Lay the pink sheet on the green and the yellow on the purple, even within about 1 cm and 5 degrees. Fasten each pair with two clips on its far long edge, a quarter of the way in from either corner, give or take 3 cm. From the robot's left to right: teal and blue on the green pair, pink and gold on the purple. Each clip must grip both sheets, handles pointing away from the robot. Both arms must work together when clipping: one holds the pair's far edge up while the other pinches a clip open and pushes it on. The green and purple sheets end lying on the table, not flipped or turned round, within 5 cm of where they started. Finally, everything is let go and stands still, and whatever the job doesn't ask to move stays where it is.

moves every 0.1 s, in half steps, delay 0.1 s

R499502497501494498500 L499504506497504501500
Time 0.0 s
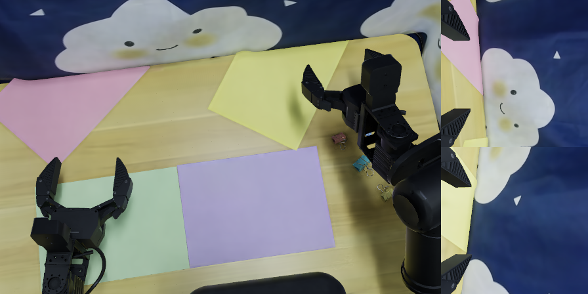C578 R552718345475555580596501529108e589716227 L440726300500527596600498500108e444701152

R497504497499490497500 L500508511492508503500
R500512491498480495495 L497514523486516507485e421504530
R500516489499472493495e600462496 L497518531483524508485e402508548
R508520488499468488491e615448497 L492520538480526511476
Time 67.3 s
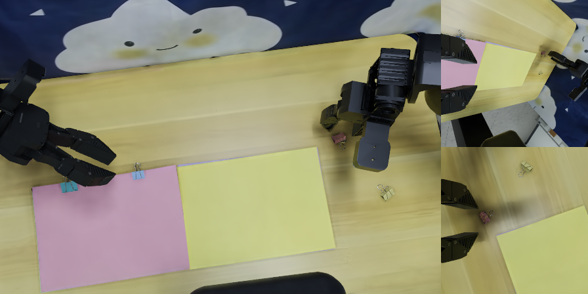C578 R561743315500600500401500511043e627654270 L454711287576560475514448416039e387629234

R501500507500394500500e443514555
R501498507498440499500e461514533
R498500505500484500500
hold
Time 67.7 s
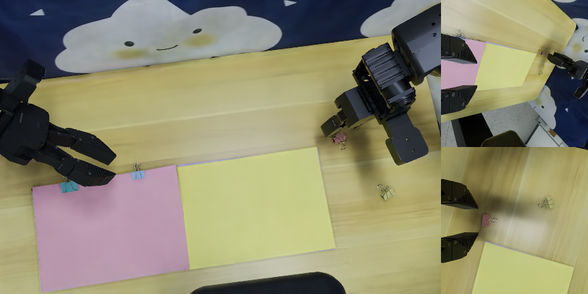C578 R562742315500600500409500459043e619655277 L454711287576560475514448416039e387629234

hold
hold
hold
R501510498
R501520498
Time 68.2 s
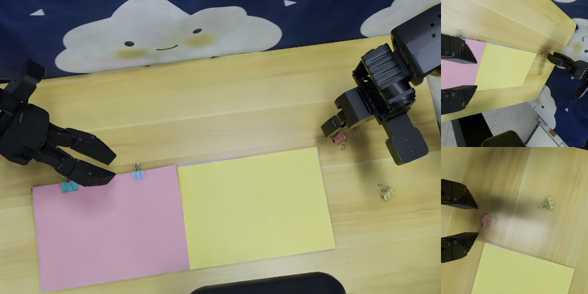C578 R562743315500600500409501459043e619656277 L454711287576560475514448416039e387629234

R500538496
R499550497497498501500
R502548496
R501540498
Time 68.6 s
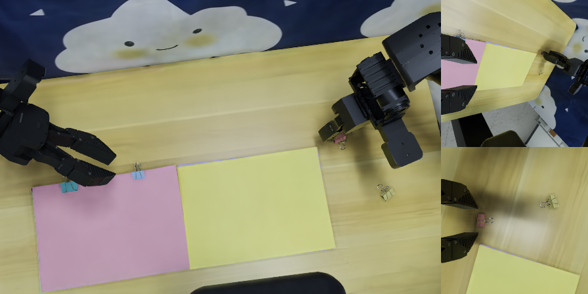C578 R562751315500600500409500458043e618658277 L454711287576560475514448416039e387629234

R500526500
R500516500
R499506502500502500472
R499502502500502500472
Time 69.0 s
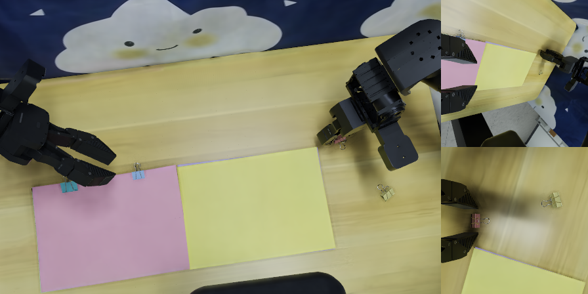C578 R562755315500600499409500458039e617661278 L454711287576560475514448416039e387629234

R500502500500500500479
R500502500501500498492
R502502501501500498493
R500502500500500500493
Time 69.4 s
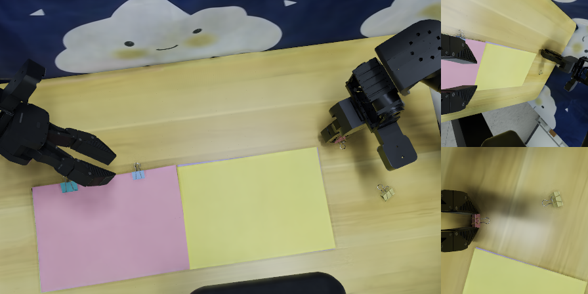C578 R562755315500600500409500458022e617661278 L454711287576560475514448416039e387629234

hold
R500478500
R500456500
R500442504
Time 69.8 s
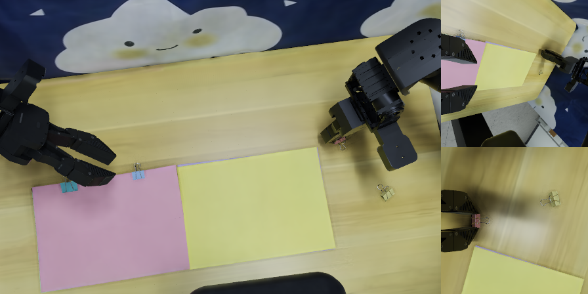C578 R561753314500600499409500458022e618660277 L454711287576560475514448416039e387629234

R502442505
R503466503503538499490
R503488503503576499490
R509500495498588499490
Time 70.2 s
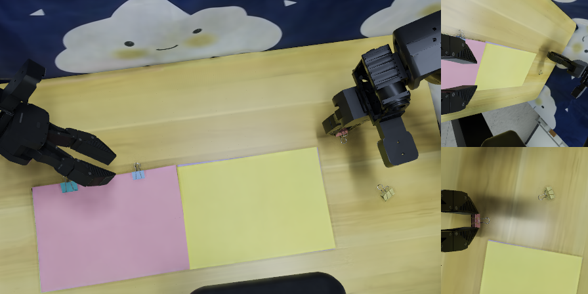C578 R561744316500600500403500477022e621656275 L454711287576560475514448416039e387629234

R506502492498588499490
R504502491498588499490 L509502504500496500500
R501500492500588500490 L519504506498492499500
R501498494500586500490 L537504510497484497500
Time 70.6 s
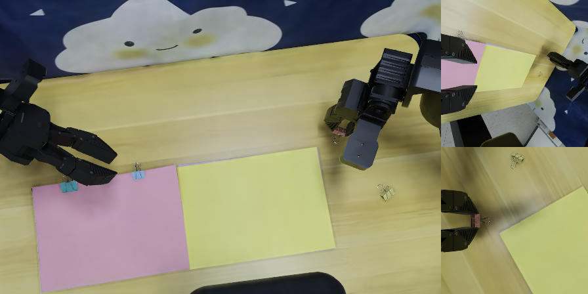C578 R561745316500600500410500543022e629656266 L455712288576560477516448416039e387629234

R500498491499586502490 L549508513497476497500
R491494491498554504490e501518494 L559510511497472497500
R483490490495520507490e499514497 L562508512497470497500
R470484493492518512490 L565506511497472497500
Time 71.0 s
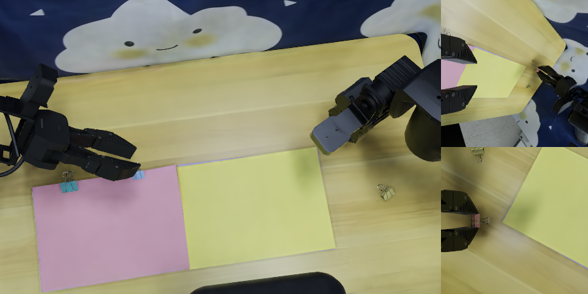C578 R561744315499600498440500580022e631658264 L465714292580559492531446422039e386630232

R461478494491526516490 L565508511497472497500
R455474493492528518490 L565510511495470496500
R453474492491528520490 L565508511495470496500
R455472493491528520490 L565508511497472497500
